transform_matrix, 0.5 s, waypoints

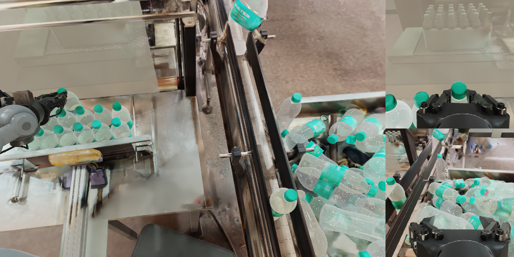R 300 -566 407, 69 41 -60, 51 -86 -1, 89. L 525 573 226, 76 31 -58, 38 -93 1, 29. Camera 134 -59 984, 46 15 -87, 31 -95 0
right matrix: 0.517 0.507 0.690 0.300 0.298 -0.862 0.410 -0.566 0.802 -0.007 -0.597 0.407; gripper: 0.089
left matrix: 0.531 0.379 0.758 0.525 0.222 -0.925 0.307 0.573 0.818 0.005 -0.576 0.226; gripper: 0.029

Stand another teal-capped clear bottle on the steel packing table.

left matrix: 0.537 0.378 0.754 0.520 0.218 -0.926 0.309 0.574 0.815 -0.002 -0.580 0.206; gripper: 0.000
